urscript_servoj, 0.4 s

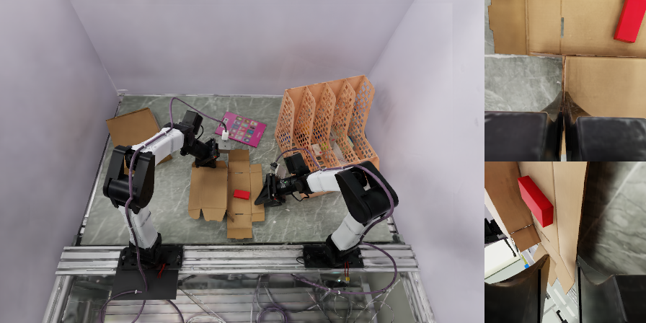R joints 25 97 35 1 -46 38, 196 -63 26, 0 79 -61, -1 -61 -79, 31. L joints -18 104 72 -41 39 65, 327 108 75, 1 -68 -73, -100 -2 1, 1. Camera -186 43 943, 52 -4 -85, -1 -100 4
servoj([0.4301, 1.6960, 0.6035, 0.0261, -0.8092, 0.6645]) # right
rq_move(170) # right
servoj([-0.3116, 1.8219, 1.2485, -0.7124, 0.6855, 1.1321]) # left
rq_move(253) # left

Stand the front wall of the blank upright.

servoj([0.4243, 1.7270, 0.6238, 0.0240, -0.8405, 0.6455]) # right
rq_move(255) # left
